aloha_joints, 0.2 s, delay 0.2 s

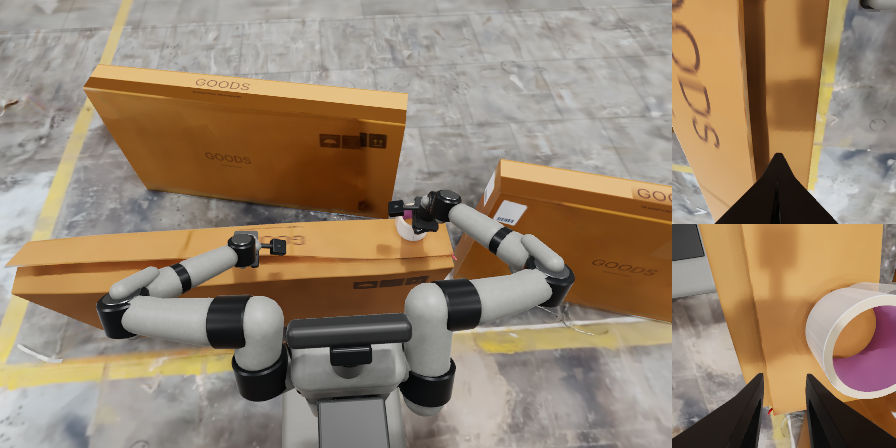R joints -50 67 -57 -113 2 38 -62, 431 -253 872, 4 11 -99, 99 -15 2, 26. L joints -55 71 -76 -125 -12 50 -51, 378 256 846, 16 14 -98, -99 -1 -17, 0. Camera -169 24 1924, 51 -3 -86, -6 -100 -1
[-0.960, 1.231, -1.322, -2.188, -0.214, 0.878, -0.892, 0.00, -0.879, 1.171, -0.995, -1.966, 0.036, 0.669, -1.090, 0.29]

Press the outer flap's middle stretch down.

[-0.917, 1.205, -1.283, -2.065, -0.267, 0.817, -0.841, 0.00, -0.843, 1.053, -0.879, -1.715, 0.018, 0.563, -1.168, 0.28]
